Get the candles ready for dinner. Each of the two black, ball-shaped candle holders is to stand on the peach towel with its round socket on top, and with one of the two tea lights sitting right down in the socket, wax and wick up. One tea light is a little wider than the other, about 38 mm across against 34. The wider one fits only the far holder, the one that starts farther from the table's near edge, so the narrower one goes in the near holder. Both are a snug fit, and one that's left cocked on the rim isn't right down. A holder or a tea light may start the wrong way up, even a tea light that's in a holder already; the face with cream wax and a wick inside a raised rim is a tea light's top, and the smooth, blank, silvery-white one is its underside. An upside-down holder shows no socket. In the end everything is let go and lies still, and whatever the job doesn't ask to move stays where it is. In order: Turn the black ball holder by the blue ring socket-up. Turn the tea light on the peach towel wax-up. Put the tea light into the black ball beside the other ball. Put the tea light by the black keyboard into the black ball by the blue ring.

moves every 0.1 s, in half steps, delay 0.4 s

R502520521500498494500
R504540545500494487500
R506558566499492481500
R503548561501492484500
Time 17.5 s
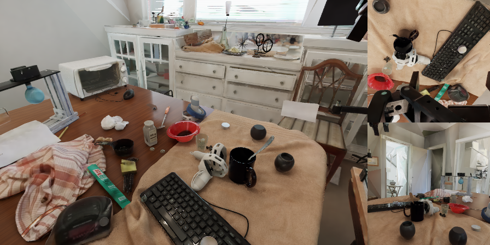C531 R569515329477597505470498405088e698472295

R502548565501492482500
R501550569503490482500
R502554578504488480500
R500540565502490486500
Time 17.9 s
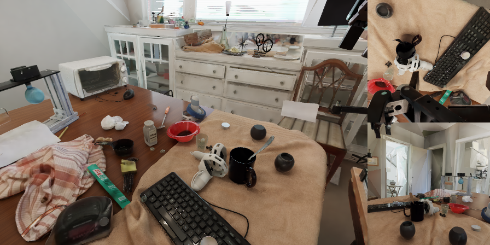C531 R570520333483598504471499404088e695470296

R497544566502490486500
R498546570503490484500
R500552579504488480500
R498540564503490484500
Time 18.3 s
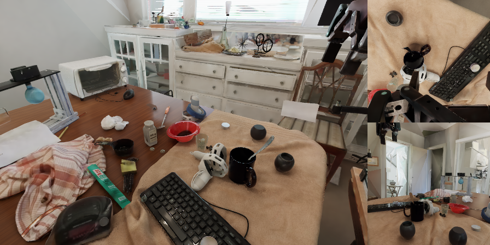C531 R571528342492600503475501403088e689466299

R497542568503490484500
R495542574503490484500
R497548582501488482500
R495534567502490486500
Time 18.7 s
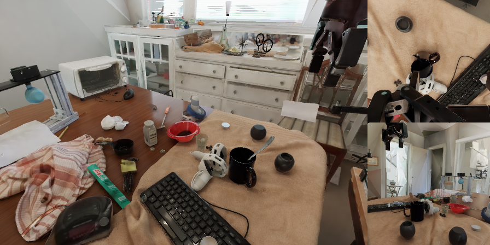C531 R572536350501600502478503402088e682462302

R494538571501490484500
R495542576501490482500
R496550584502488480500
R494538569503490484500
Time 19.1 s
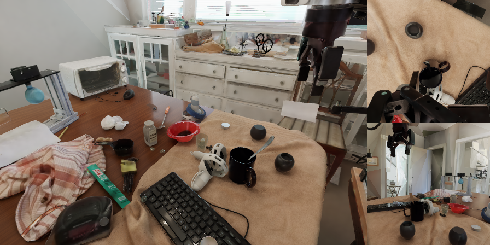C531 R573544358509600502482504402088e674459305

R492540571501490484500
R493542575501488482500
R494550584501488482500
R494538571502490486500
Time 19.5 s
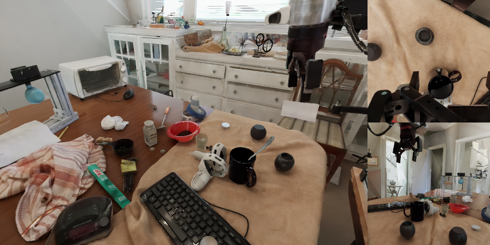C531 R574552367518598503486505401088e665457310

R493542573501490484500
R494544577501488482500
R496550584502488480500
R494540569500490485500
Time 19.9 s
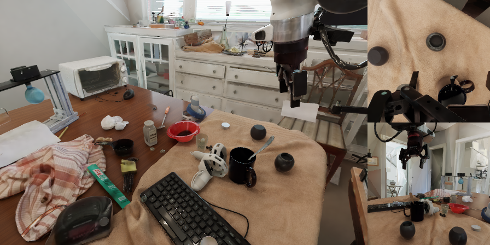C531 R574559375526596503491506401088e655455316

R493544573501490484500
R494546577501488484500
R496552586502488480500
R494540571500490485500
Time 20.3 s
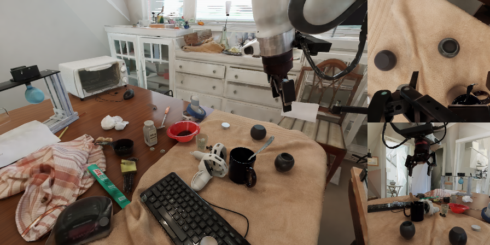C531 R575567384535594504495506400088e645456322

R493544575501490484500
R493548579501490484500
R495552588502488480500
R494542571501490484500
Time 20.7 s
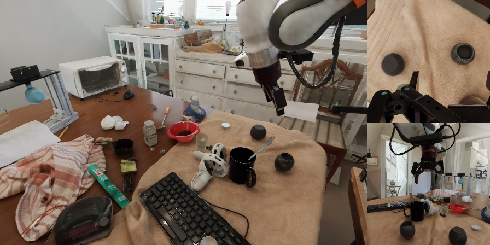C531 R576574392543590505499506400088e635458328

R493546573501490484500
R494548577499488481500
R498552587500488479500
R496538570499490483500
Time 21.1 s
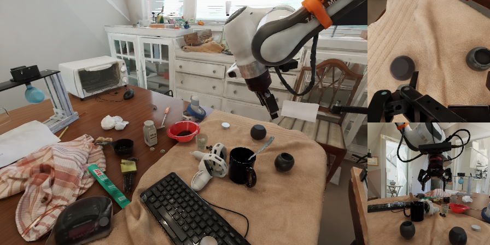C531 R577582401550586507503506400088e626462334

R499542568500490479500
R499542566500490477500
R500538565499490475500
R500536558499490475500
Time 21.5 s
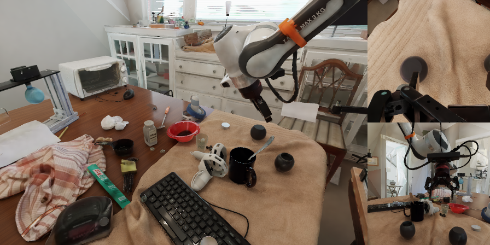C531 R577590410556582509508506400088e617468341

R499532552499490477500
R497524545500490479500
R497516539499492481500
R498508535501494484500
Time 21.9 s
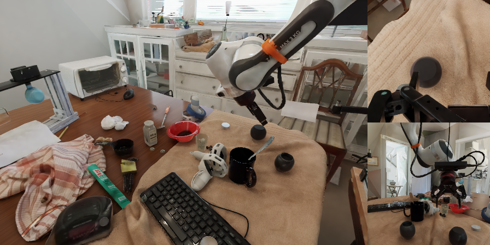C531 R577597417563577512513504401088e609475346

R498506527499492481500
R498504520499492481500
R497506516500492479500
R496506513500490479500
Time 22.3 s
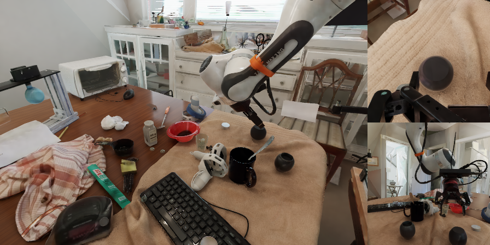C531 R578603421568572513517503401088e603482350

R496504513501492482500
R496498513502494486500
R496490513501496490500
R496484513502496492500
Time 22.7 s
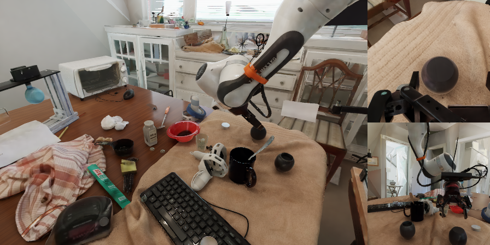C531 R578606423573567515519501402088e600486351

R499482512502496492500
R499482512502496494500
R498488508
R498494506
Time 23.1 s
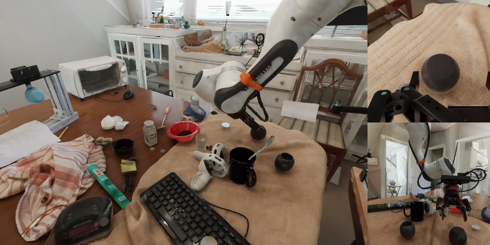C531 R578608423575564516521500402088e597489352

hold
hold
hold
hold
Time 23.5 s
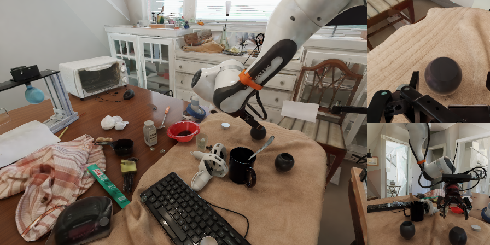C531 R577606424576562518522500403088e597489351

hold
hold
hold
R510526507
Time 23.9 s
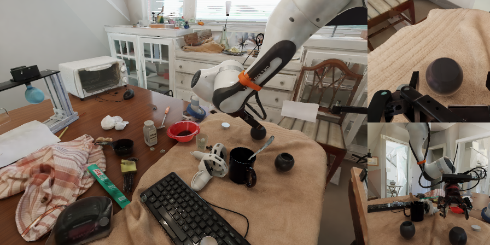C531 R577606425577562518523500403088e596490351

R521554514
R521556514
R523564515
R523564515501502504500
R519556512
R516550511503502505500
R511536505502502507500
R508524500502502507500
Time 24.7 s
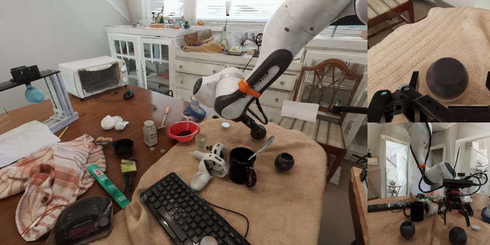C531 R581612426578560518523499403088e595493353

R504516501504502507500
R502512501504502507500
R502512501504502507500
R502512501504502507500
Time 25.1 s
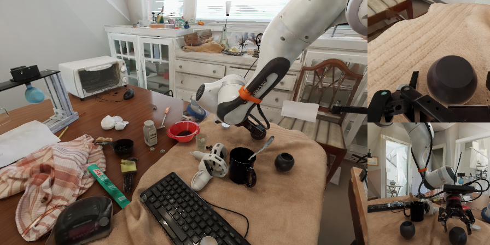C531 R584618427579559517523497403088e594496355

R502512501504502507500
R501512498504502507500
R503512497502502507460
R504508495503502505460
R502502494501502502460
R500498494499500502460
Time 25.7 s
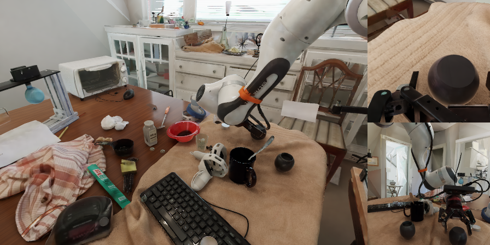C531 R584618427578560517523498403088e594496355

R497496495499500502460
R497496495499500502460
R499496496499500502460
R499496496
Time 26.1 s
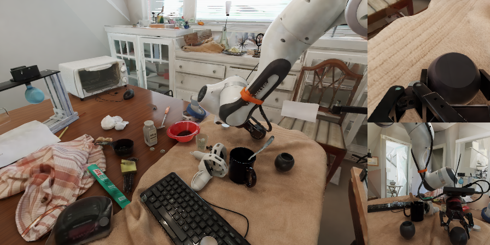C531 R585620427578561517522500402067e594496355

R501496498
R502496501
R503496503
R501486502490496512490
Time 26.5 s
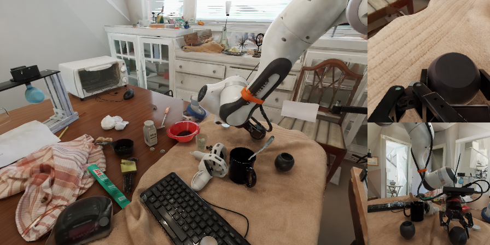C531 R584620427577561518522500403067e595495355

R499476502483492524490
R500472500473488534490
R504468495468486539490
R505472489465486542490
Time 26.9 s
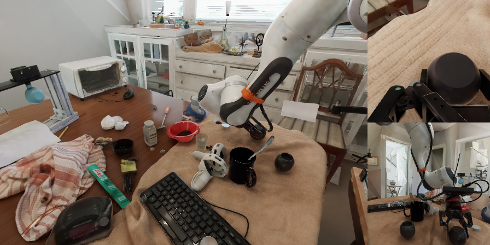C531 R584620427576562517522500403067e596494355

R503480484462486543490
R501488482462486543490
R499494483462486543490
R496498484464484544490
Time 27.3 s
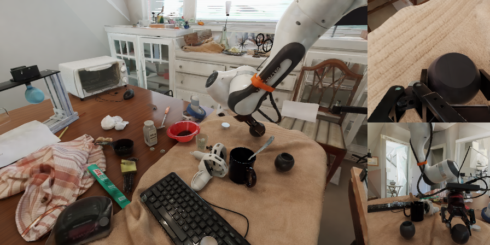C531 R584617429565574515528495404067e603487356

R494500486464484544490
R493502488467484542490
R493500490467484542490
R490500491466484544490
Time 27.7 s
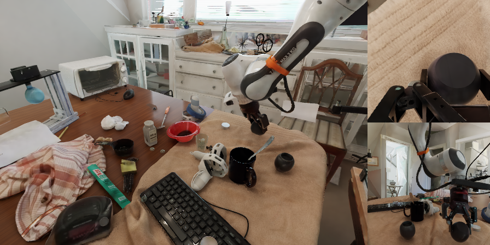C531 R584615428547588505536487408067e614479357

R490500493466482544490
R489500495468482547490
R488500497468482547490
R486500498469484547490
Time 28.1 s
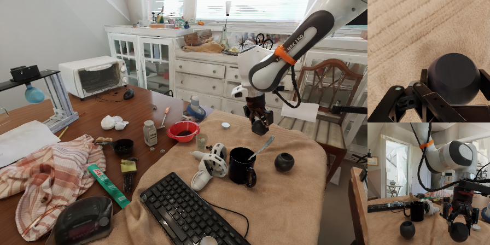C531 R584616427528596493545481413067e622476359

R486502498469484547490
R484504497468484547490
R483506495466482546490
R477508500463482548490
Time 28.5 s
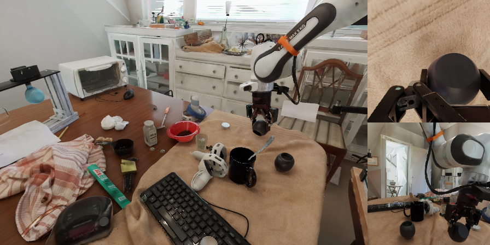C531 R584615426508597479555478419067e629475362

R474508505463482548490
R470510510465482550490
R469512512464484552490
R468512511463484554490
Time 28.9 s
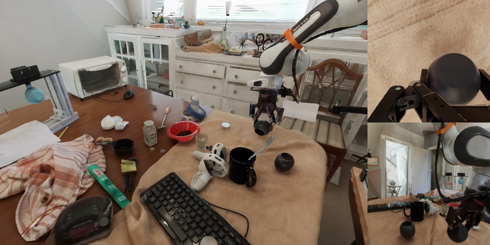C531 R585615424490594466564480426067e636476366

R469512514463484554490
R468510516463484554490
R468510518463486556490
R468510518465486556490
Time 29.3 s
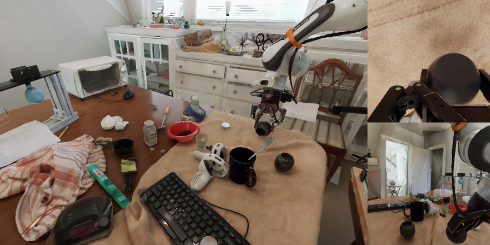C531 R585615423476584451573483434067e641482373

R470510518464486558490
R472514519474490545490
R471518521482496532490
R472516517489498524490
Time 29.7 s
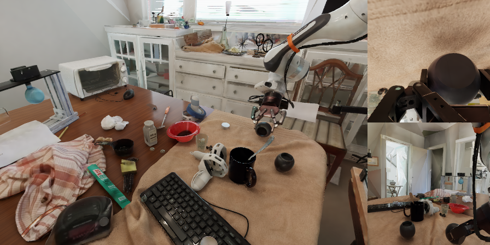C531 R585616422464568436581488442067e646491381

R473510513492498519490
R476504512493498517490
R480500511494498515490
R483500510494498515490
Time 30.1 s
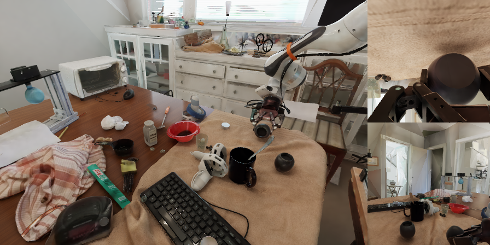C531 R584618423458555428584495446067e649502388

R485502508494500513490
R483502508494500513490
R484502506494500513490
R487504509497500512490
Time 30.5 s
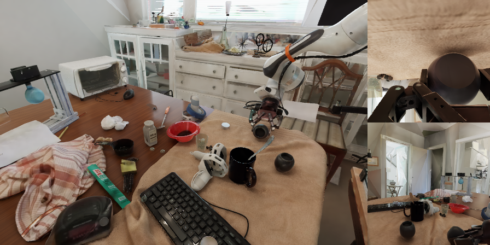C531 R583619424457554428584496446067e649504389

R493504510498500508490
R497502510
R500500508
R498502506
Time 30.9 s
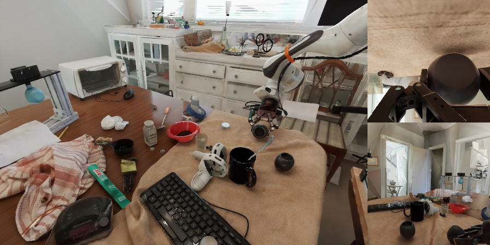C531 R582619423455551427584497447067e649506389

hold
hold
hold
R503500497
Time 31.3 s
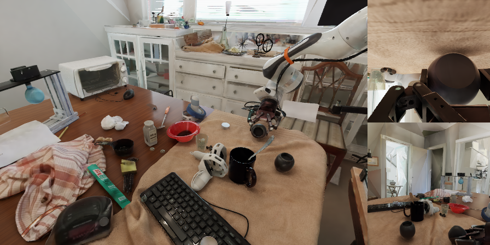C531 R581619424453549426584500446067e649508390

R503500497
R503500497
R503500497
R503500497
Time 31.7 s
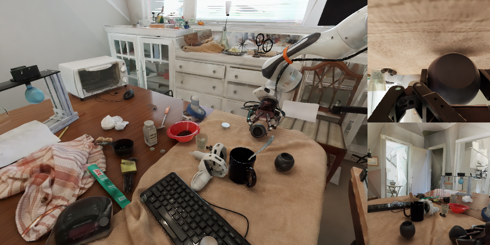C531 R581619425454549426585499447067e648508390

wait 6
R502500499502500501520
R502500499502500501520
R502500499502500501520
R502498501502500501514
R499498504502500501506
R499498504
R497498503
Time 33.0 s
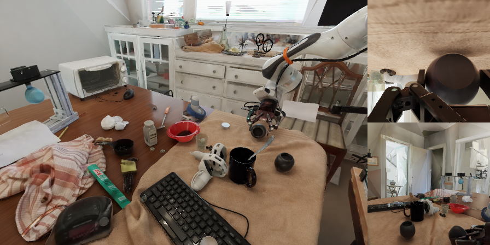C531 R581619424454549426585499447078e648508390

hold
hold
hold
hold
